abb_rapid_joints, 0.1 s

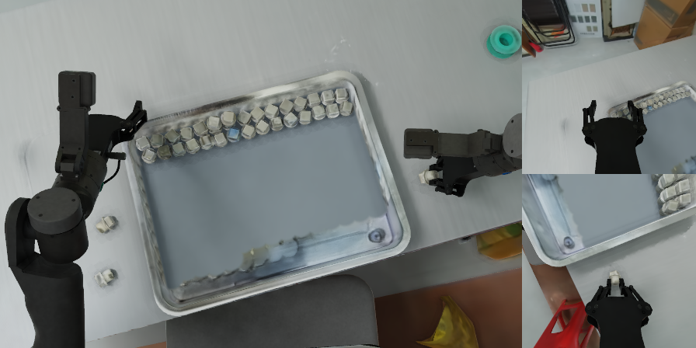R joints 85 66 -124 -94 33 17 38, 348 -296 45, 5 29 -96, 99 -16 0, 18. L joints 8 16 0 -125 -19 62 1, 462 221 200, 79 -13 -60, -17 -99 -1, 72. Camera 127 22 1134, 22 -2 -98, -8 -100 0
T_ROB_R: MoveAbsJ [84.9,65.7,-124.0,-94.3,32.9,17.2,38.1], vmax, fine, tool0;
T_ROB_R: g_MoveTo 18.3;
T_ROB_L: MoveAbsJ [8.2,16.3,-0.4,-125.5,-19.2,62.2,1.2], vmax, fine, tool0;
T_ROB_L: g_MoveTo 72.4;

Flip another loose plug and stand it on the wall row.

T_ROB_R: MoveAbsJ [81.2,68.5,-123.1,-88.1,37.5,3.7,38.4], vmax, fine, tool0;
T_ROB_R: g_MoveTo 0.0;
